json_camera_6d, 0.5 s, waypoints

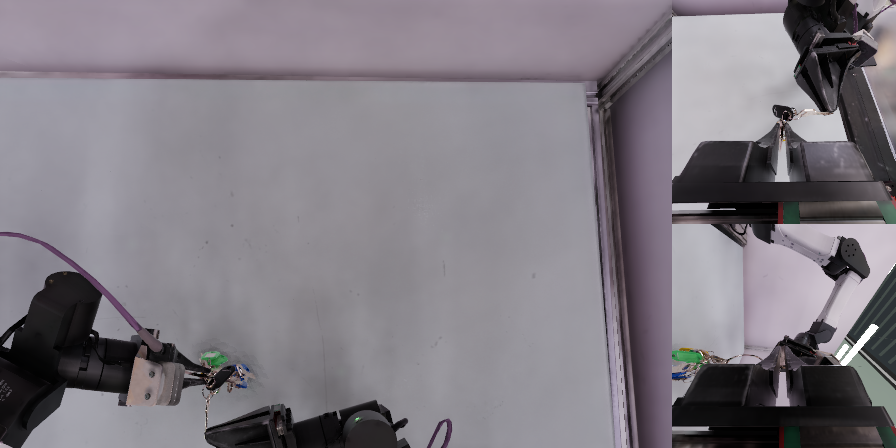R -139 255 777, -96 26 -7, 8 2 -100, 7. L -166 185 801, 88 21 42, -11 96 -24, 7. Camera 1016, 0 -20 -98
{"right": {"position": [-0.139, 0.255, 0.777], "rotation": [0.261, 0.965, 0.036, 0.077, 0.016, -0.997], "gripper": 0.007}, "left": {"position": [-0.166, 0.185, 0.801], "rotation": [0.456, -0.168, -0.874, -0.114, 0.963, -0.245], "gripper": 0.007}}

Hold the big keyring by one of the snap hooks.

{"right": {"position": [-0.135, 0.229, 0.746], "rotation": [0.258, 0.898, -0.357, -0.037, -0.360, -0.932], "gripper": 0.000}, "left": {"position": [-0.160, 0.182, 0.804], "rotation": [0.184, -0.197, -0.963, -0.118, 0.968, -0.221], "gripper": 0.000}}
